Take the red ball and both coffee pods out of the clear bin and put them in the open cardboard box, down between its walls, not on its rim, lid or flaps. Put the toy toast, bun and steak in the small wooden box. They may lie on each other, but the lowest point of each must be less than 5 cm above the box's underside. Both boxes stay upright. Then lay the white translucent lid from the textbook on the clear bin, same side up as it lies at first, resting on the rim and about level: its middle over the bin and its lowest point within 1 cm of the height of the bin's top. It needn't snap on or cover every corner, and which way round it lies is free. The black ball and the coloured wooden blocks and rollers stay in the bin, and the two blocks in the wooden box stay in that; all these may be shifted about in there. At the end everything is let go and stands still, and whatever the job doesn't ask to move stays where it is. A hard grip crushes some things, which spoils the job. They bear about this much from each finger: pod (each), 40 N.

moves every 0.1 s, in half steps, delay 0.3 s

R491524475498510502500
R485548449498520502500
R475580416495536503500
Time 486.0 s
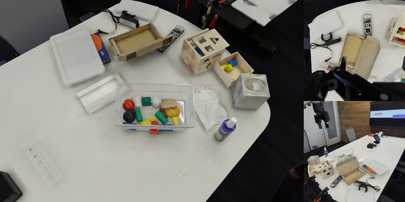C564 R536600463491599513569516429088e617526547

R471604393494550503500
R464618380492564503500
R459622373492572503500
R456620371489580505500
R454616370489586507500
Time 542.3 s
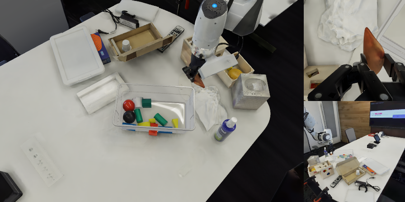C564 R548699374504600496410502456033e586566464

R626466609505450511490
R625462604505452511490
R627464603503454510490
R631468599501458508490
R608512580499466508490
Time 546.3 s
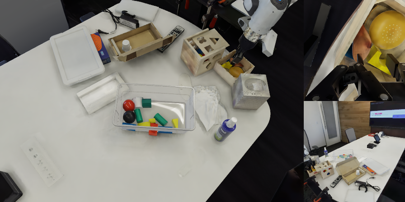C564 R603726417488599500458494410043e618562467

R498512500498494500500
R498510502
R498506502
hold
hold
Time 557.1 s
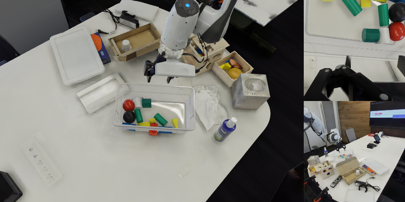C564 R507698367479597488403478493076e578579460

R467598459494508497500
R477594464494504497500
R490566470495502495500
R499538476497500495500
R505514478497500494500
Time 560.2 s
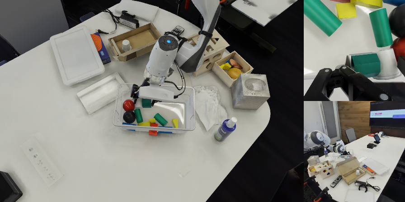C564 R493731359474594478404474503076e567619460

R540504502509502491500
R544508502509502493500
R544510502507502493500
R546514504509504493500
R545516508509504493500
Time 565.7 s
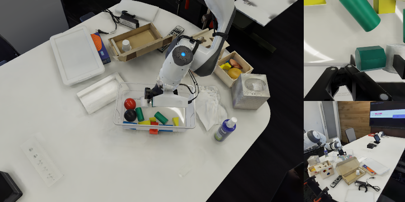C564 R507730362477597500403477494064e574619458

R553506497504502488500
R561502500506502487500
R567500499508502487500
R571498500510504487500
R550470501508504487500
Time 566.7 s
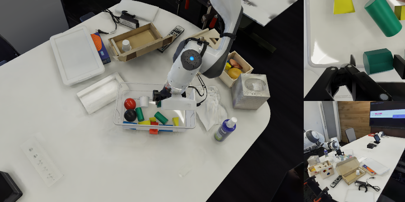C564 R516729360481598503402481493064e576619457

R438464511488502484500
R455484504486498488500
R484498496490496488500
R507504493491496489500
R521504491493496489500
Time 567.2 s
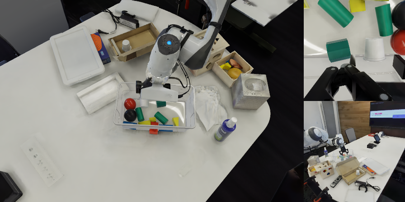C564 R498719362483598499402483500064e569614459

R524502489495496491500
R521502491495494491500
R519502493497494492500
R517502496497496494500
R510500499
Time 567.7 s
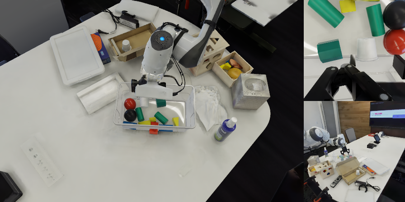C564 R495718362484599496401484501064e567614460

R506498503
R503498505
R501496504
R502494502
R502494502
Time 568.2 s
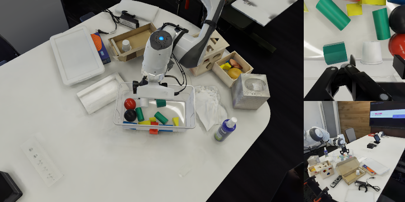C564 R497719361487599494401487499064e567614460

R502496502
hold
hold
hold
hold
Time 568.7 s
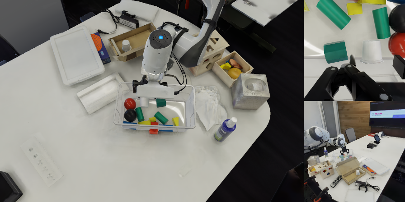C564 R498719362487599494401487499064e567613459

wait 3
R491520495497496506492
R485542490492492513492
R483560492490492515494
R484574496490494513500
R488570498490496511500
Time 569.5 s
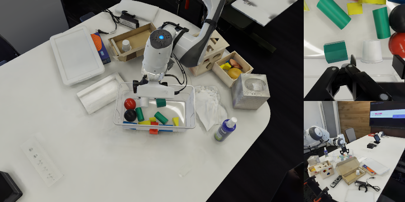C564 R497719361486599493401486499059e567613459

R488558496491498509500
R489544492489498507500
R491536491489500505500
R493524491492500503500
R495518493
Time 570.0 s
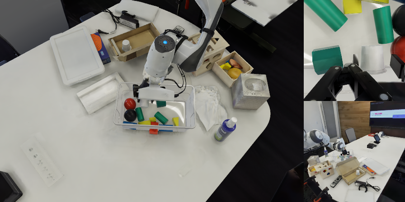C564 R495729362479597487402479497056e568618460

R497512494
R499508494
R499508494
R499508496
R499510496498500500460
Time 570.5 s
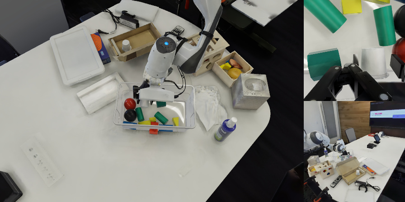C564 R494732361477596484403477497056e568620460

R499508496498500500460
R499506494498500500460
R499502494498500500460
R501502496500500500460
R500502498500500500460
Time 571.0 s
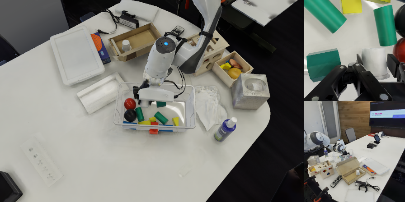C564 R494733361478596484403477498045e568621460

R502502500
R502502502
R501502504
R501502504
R501502504
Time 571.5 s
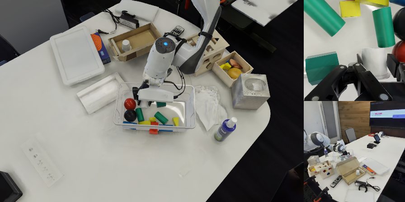C564 R493733360477596482403477498045e567622461

R501502504
R501502504
R501502504
R501502504
R501502504
R501502504
R501502504
R501502504
R501502504
R501502504
R505488505506500497490
R509474505511500493490
R514454504513500492490
R512434500515500492490
R503398494511500495490
R497372492506500499490
R492340497502500500490
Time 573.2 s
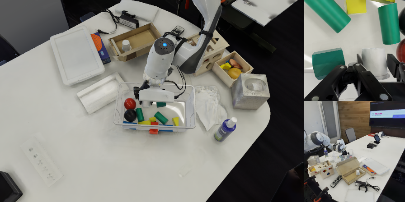C564 R496732362482597487402481497045e567620461

R495322509502502500490
R496314532503502496490
R499312550503504494490
R499328577503504492490
R499344597501504490490e527306540
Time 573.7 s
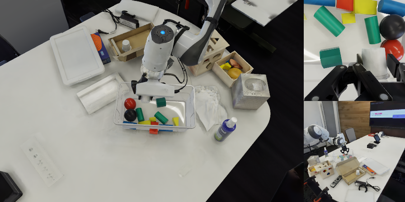C564 R495711358484598488401483499045e569606459

R499374621499504490490e523316554
R497396637499504490490
R497424651497504492490
R492444658495504491490
R489470668493504491490
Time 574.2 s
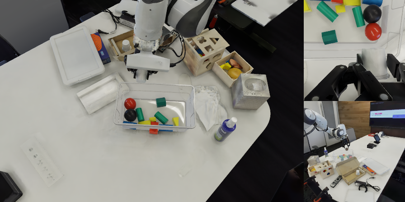C564 R492686369488599489401488503045e571580462

R486486674491506491490
R481504675489506490490
R482512671487506492490
R481512667487506492490
R479508665487506492490
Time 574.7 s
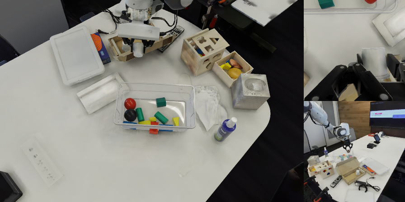C564 R488683399495599491400495508045e571561471

R475508662487506494490
R472508660486506496490
R472536643486506496490
R472564627488506498490
R476588587490506501490
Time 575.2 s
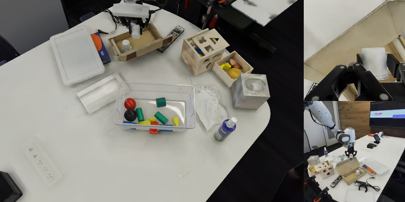C564 R484692432503599488401504514045e563554481

R474608555494504503490
R473608520495502505490
R470604498497502506490
R462590487492500511490
R456578484489500519490
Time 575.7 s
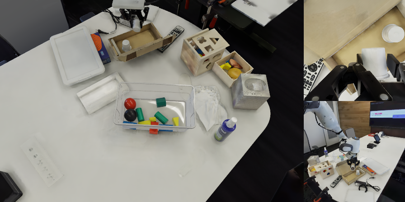C564 R484708454509598484402512519045e553558487

R453562489487500520490
R454550496489500521490
R454538498489500521490
R454528498489500519490
R458514498492500515490
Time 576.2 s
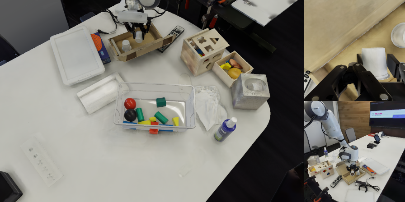C564 R486727453505598480402509519045e545570485

R458502498496500514490
R460494500498500512490
R462494501499500510490e488506512
R463494503499500510514
R463494503499500508509
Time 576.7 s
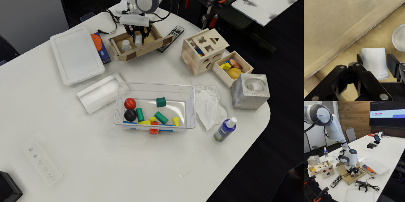C564 R485732452501597476402505519045e539574488

R469494504499500506509
R479494503
R490496501
hold
hold
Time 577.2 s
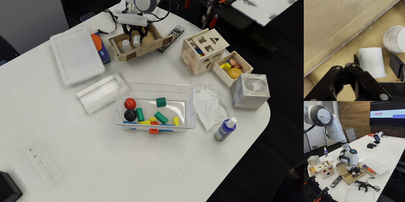C564 R481732452497597475402502519054e538575489

hold
hold
hold
hold
hold
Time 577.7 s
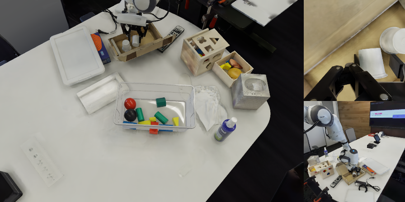C564 R480731452497597475402501518053e538575489

hold
hold
hold
hold
hold
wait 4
